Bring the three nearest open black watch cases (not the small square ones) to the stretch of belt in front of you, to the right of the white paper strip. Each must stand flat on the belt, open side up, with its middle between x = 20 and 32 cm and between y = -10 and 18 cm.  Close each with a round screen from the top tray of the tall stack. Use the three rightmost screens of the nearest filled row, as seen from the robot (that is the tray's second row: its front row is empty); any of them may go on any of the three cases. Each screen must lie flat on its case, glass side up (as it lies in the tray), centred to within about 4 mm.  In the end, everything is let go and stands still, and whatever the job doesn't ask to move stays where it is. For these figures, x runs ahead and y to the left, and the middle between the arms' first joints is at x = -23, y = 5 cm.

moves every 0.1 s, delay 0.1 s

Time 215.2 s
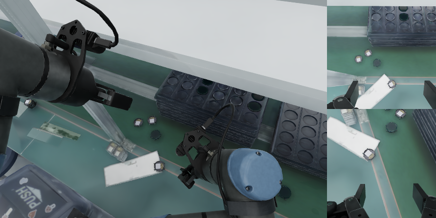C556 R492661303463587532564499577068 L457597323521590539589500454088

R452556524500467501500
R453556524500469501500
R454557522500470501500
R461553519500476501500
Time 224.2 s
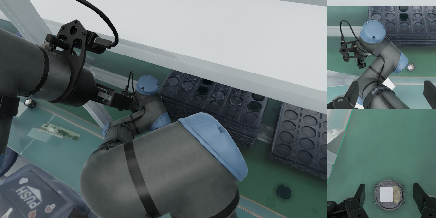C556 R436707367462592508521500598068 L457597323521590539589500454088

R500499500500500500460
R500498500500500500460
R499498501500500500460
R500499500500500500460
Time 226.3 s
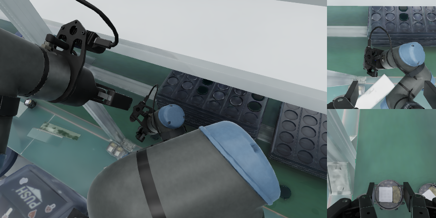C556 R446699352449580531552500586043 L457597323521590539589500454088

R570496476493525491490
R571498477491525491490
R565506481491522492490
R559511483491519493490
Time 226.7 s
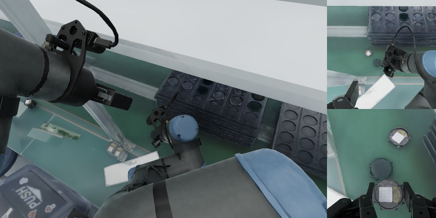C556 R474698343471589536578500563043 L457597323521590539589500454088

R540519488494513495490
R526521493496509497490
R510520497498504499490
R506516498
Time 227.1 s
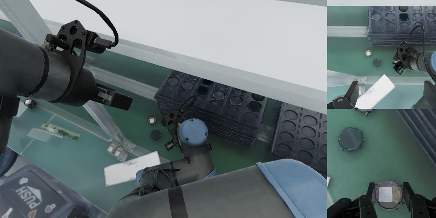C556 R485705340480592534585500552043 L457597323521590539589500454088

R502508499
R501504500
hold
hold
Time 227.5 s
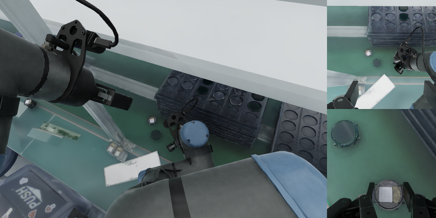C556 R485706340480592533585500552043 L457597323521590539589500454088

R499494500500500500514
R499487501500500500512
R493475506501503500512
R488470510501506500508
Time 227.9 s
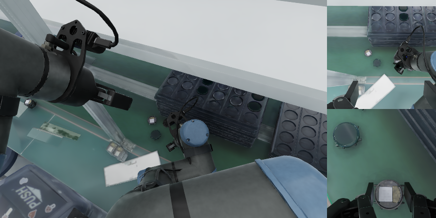C556 R485703340480592533586500551055 L457597323521590539589500454088

R474471521503513501514
R466476528504518502514
R453482537505524502514
R450486540505526502500
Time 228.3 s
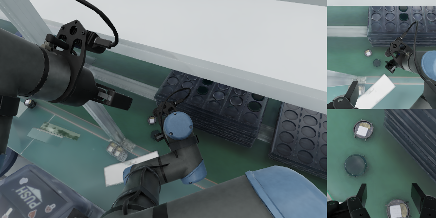C556 R474693349486590541594500533069 L457597323521590539589500454088

R449491540505525501500
R454494538505523501500
R465504531504518500500
R474513526503514500500
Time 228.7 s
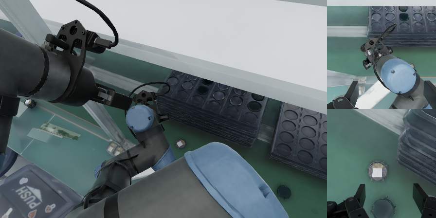C556 R459690361497588548600500507068 L457597323521590539589500454088

R487520516501507500500
R493519511500503500500
R499513504
R500506502
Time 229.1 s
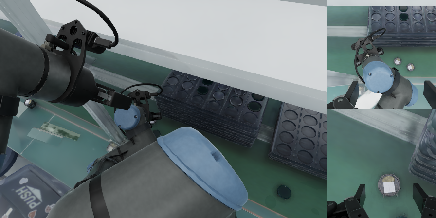C556 R454696367501587550600500498068 L457597323521590539589500454088

hold
hold
R501505503500503500495
R502510506500506500495
R502518510500509500495
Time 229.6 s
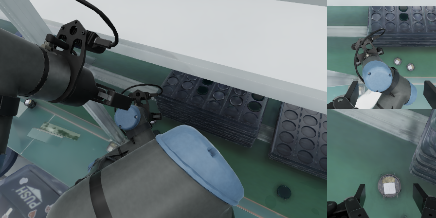C556 R454698368503587550600500495064 L457597323521590539589500454088

R502523510500508500500
R501522508500505500500
R501517504
R500510502
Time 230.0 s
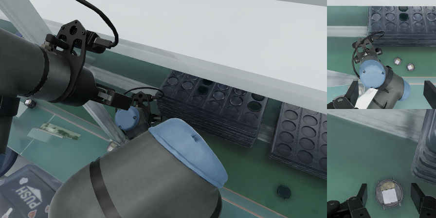C556 R454705371506587549599500488063 L457597323521590539589500454088

R500506501
R500501501500501500460
R500499500500501500460
R500499500500501500460
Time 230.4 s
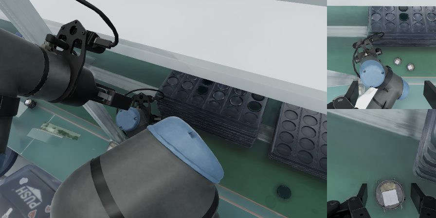C556 R455707371507587549599500487047 L457597323521590539589500454088

R499498500500500500460
R499498500500500500460
R499498500500500500460
R499499501501500500460
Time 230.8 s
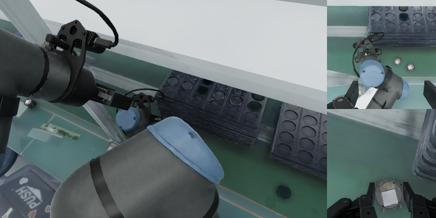C556 R455707371507587549599500487042 L457597323521590539589500454088

hold
hold
R501502499
R501502499
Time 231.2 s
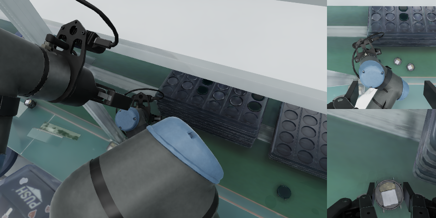C556 R454706371507587550599500487042 L457597323521590539589500454088

R502494498
R502486497
R511477489
R519474483
R534479470499500500490
R542485462
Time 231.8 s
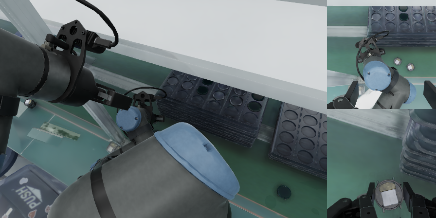C556 R460698365507587549599500487042 L457597323521590539589500454088

R552492456
R554494456
R557497457500499500490
R557497458
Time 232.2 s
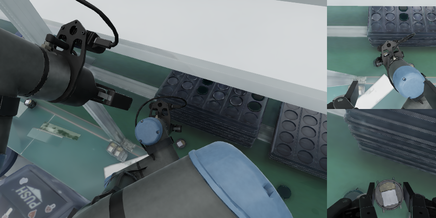C556 R480697349507587548599499487042 L457597323521590539589500454088

R558498459
R558498460
R559500460501499501490
R559502461
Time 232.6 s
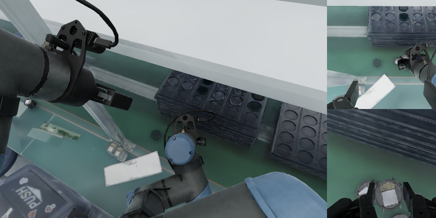C556 R498697337507587548599499488042 L457597323521590539589500454088

R552508465
R545513470
R529519480
R519522487
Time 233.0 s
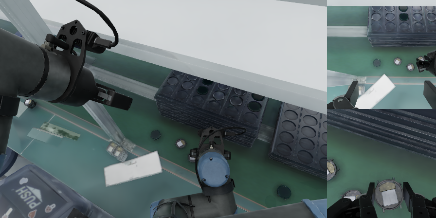C556 R518701324506587549599500488042 L457597323521590539589500454088

R506519495
R504515498
R500507500
R500503500
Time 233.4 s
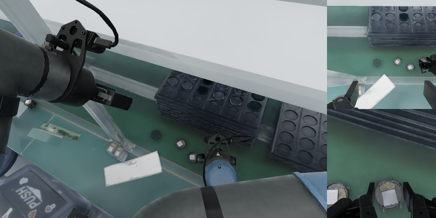C556 R520706322506587549599500489042 L457597323521590539589500454088

hold
hold
R500491501501500499514
R501484500501500499512
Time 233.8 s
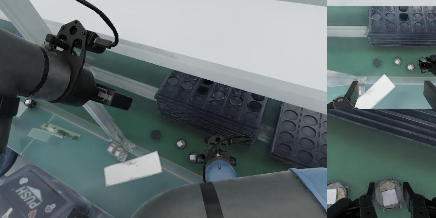C556 R520706322506587549599500489042 L457597323521590539589500454088

R505468498504503499512
R508459497506505499508
R519447494515511497500
R527443492520516496500
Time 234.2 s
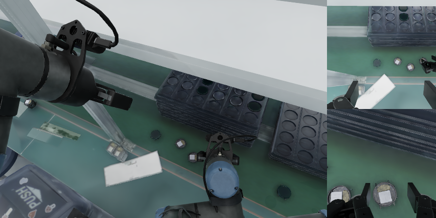C556 R522692322510583555599499483054 L457597323521590539589500454088

R536446499521518495500
R539451510517517495500
R543459527510514496500
R545460537506512498500
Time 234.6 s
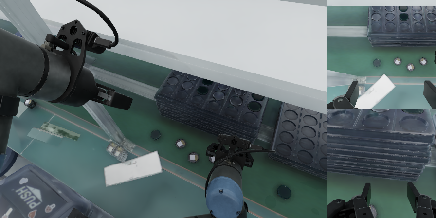C556 R536675324528568568593500462054 L457597323521590539589500454088

R545468548501509500500
R543475551500507500500
R536487549499504500500
R531495544
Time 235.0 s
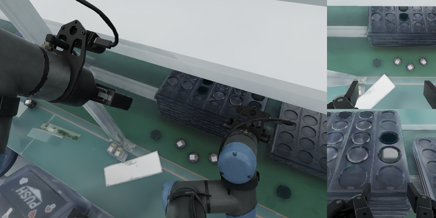C556 R551665342535567566589500453054 L457597323521590539589500454088

R521503532499501500500
R516504524
R507503511
R504501505
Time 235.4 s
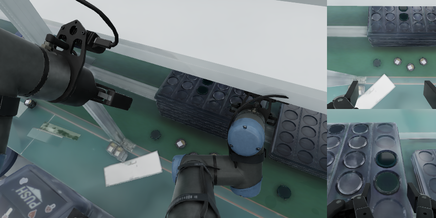C556 R557665352535567565588500453054 L457597323521590539589500454088

hold
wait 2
R503504506
R506508513
R507512516
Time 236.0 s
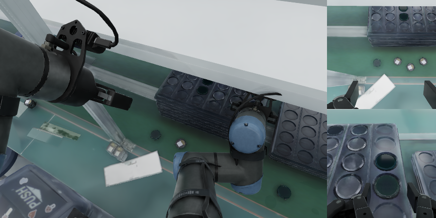C556 R558667354535567565588500453054 L457597323521590539589500454088

R507513515
R504511508
R503509504
R500506500
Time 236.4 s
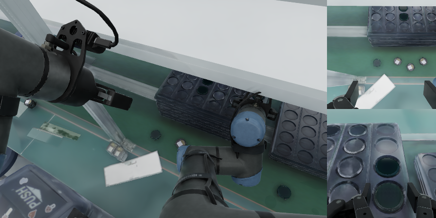C556 R559670358535567565588500453054 L457597323521590539589500454088

R500506500
R500504500500500500494
R500505499500500500494
R500505499500500500494
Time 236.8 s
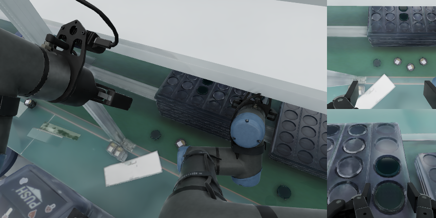C556 R560671358535567566588500453051 L457597323521590539589500454088

R500504499
R499502499499500500460
R499500499499500500460
R499500498499500500460
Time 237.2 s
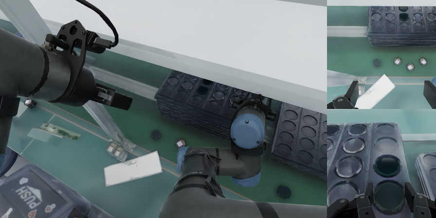C556 R560672358535567565588500453044 L457597323521590539589500454088

R500499499500500500460
R500499500500500500460
R500500500500500500460
hold
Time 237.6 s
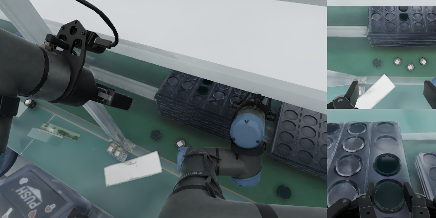C556 R560672357535567565588500453044 L457597323521590539589500454088

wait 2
R498492498501499500490
R496485496
R487481485505494498490
R478484476508490496490
R464489460510483495490
R457491453510481496490
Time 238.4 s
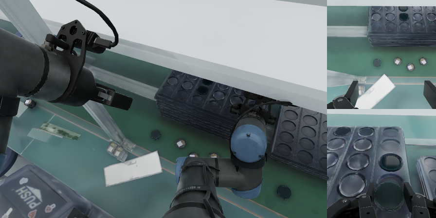C556 R553665350530560574593500463044 L457597323521590539589500454088

R453500448506478498490
R453506450502478500490
R455525454497479500490
R458538457496480500490
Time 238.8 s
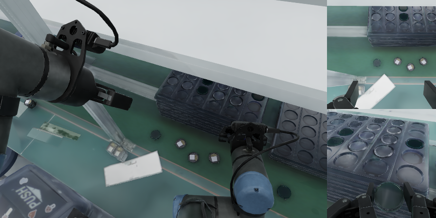C556 R538667333512556582599500486044 L457597323521590539589500454088

R463554463495481500490
R466559466495482500490
R474557473496487500490
R480551477497491500490
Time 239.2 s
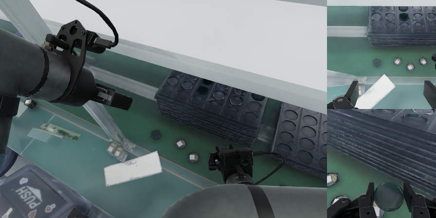C556 R524687318491561579599500511044 L457597323521590539589500454088

R487537485498495500490
R491529488499497500490
R496514495
R499507497
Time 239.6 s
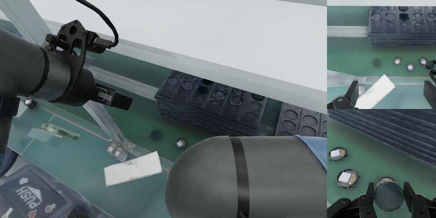C556 R520698314488562578599500516044 L457597323521590539589500454088

hold
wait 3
R499501506
R498501511
R497505520
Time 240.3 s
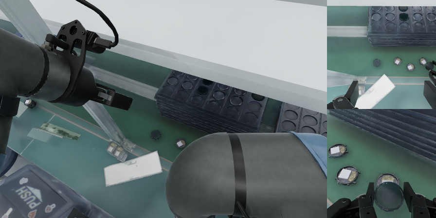C556 R520699315488562578599500516044 L457597323521590539589500454088

R497507523
R497512520
R498513513
R499513505
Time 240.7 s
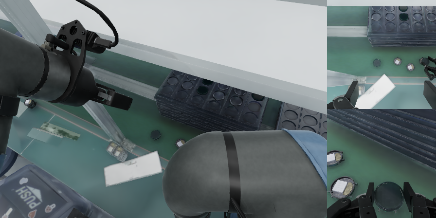C556 R519701322488562578599500516044 L457597323521590539589500454088

R499509503
R499506500
R500503501
hold
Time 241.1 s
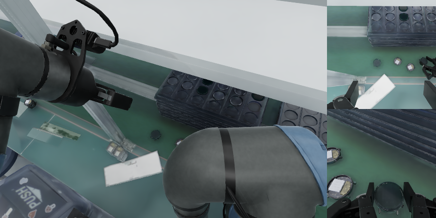C556 R519704323487562578599500516044 L457597323521590539589500454088

hold
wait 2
R500493500499501500514
R500485500499501500510
R501468501500505500510
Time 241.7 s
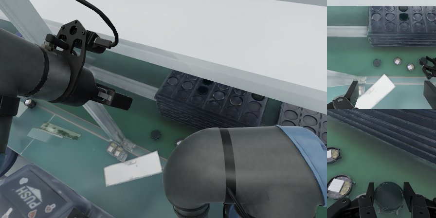C556 R519702323488563577599500515046 L457597323521590539589500454088

R502458502502508500507
R504448505503517500500
R507447508503523500500
R511449515502528500500
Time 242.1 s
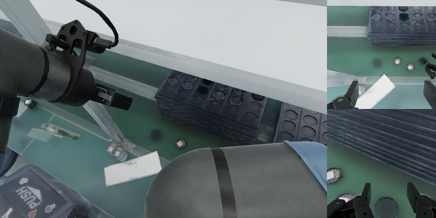C556 R520686324502561579600500497053 L457597323521590539589500454088

R515454520501528500500
R522459533498525501500
R526462542496522501500
R532469553495517502500
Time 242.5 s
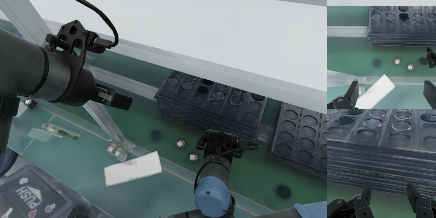C556 R527671335527562573594500466053 L457597323521590539589500454088

R533476556495514502500
R532488553496509502500
R527496547497506502500
R519503533
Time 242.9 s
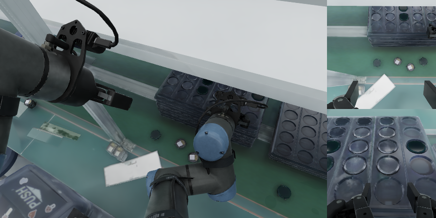C556 R537665352535566566589500454053 L457597323521590539589500454088

R514503525
R506503511
R503501505
R500500500
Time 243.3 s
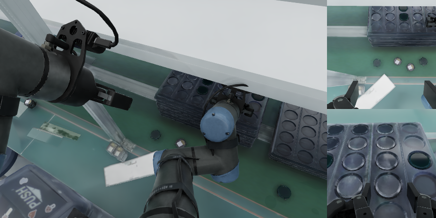C556 R542666360535567565588500453053 L457597323521590539589500454088

hold
R503503506
R507506512
R509510516
R508511514
R505510509
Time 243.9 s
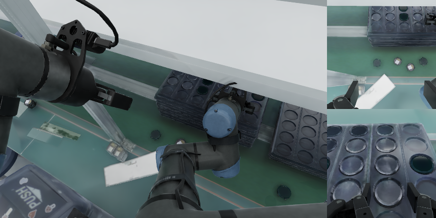C556 R544668364535567565588500453053 L457597323521590539589500454088

R503509504
R501506501
R500505500
R500504500500500500494
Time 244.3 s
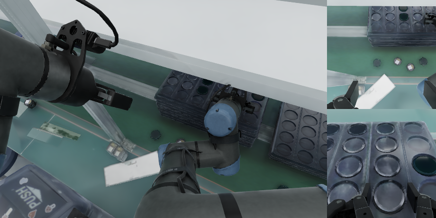C556 R544671366535567565588500453053 L457597323521590539589500454088

R500505500500500500494
R500505499500500500494
R500504499
R500502499499500500460
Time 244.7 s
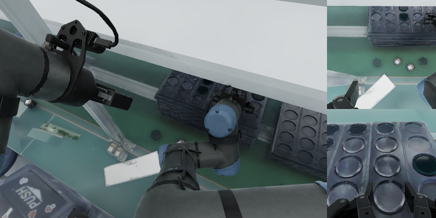C556 R545671366535566566588500453047 L457597323521590539589500454088

R500500499499500500460
R500500499499500500460
R500499499500500500460
R500499500500500500460
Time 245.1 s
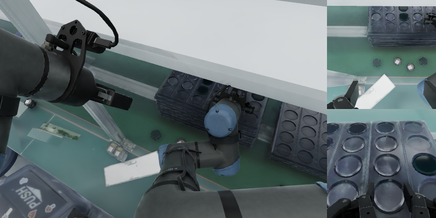C556 R545672366535567565588500453044 L457597323521590539589500454088

R500499500500500500460
R498493499500499500490
R497486497501498499490
R489482488504493498490
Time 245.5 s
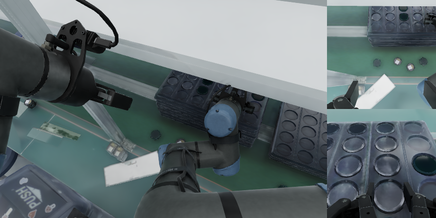C556 R544670365535567566588500453044 L457597323521590539589500454088

R483483480507489497490
R471488467510482496490
R464492460511478496490
R456498452508473498490
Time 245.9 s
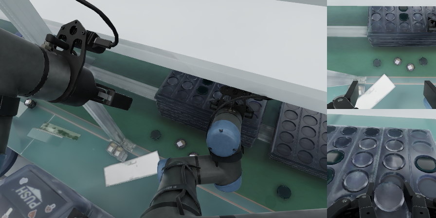C556 R537665357526560576595500467044 L457597323521590539589500454088

R454499450504472499490
R455511451500473500490
R457522453498474500490
R461537457496476500490
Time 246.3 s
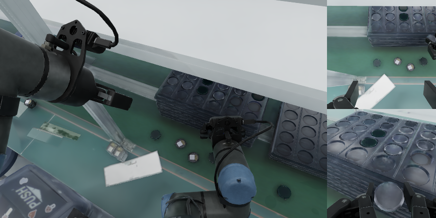C556 R519668337496556583600500505044 L457597323521590539589500454088

R464543458495476499490
R467549462496479499490
R470550465496481499490
R476547472497487499490
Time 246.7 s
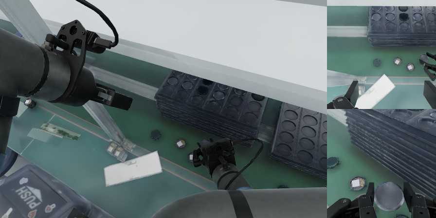C556 R507684323474560576595500532044 L457597323521590539589500454088

R482542477497490499490
R488531484499495499490
R492524489499497500490
R497512495
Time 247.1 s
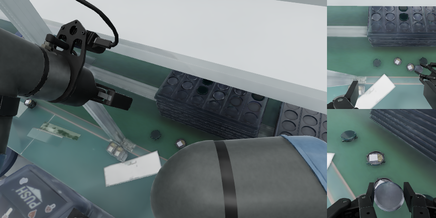C556 R502696317469562572592500540044 L457597323521590539589500454088

R499506498
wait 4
R498501505
R496502510
R492506518
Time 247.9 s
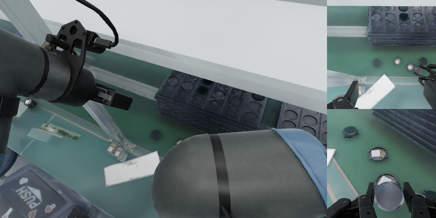C556 R501698317468562572591500541044 L457597323521590539589500454088

R490509521
R491513518
R494513512
R498512505
